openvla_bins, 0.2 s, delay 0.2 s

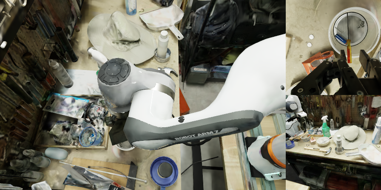R -58 107 680, 1 46 89, -95 28 -14, 30. Camera 790, -1 -45 -89

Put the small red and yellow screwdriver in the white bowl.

128 128 128 128 128 128 86
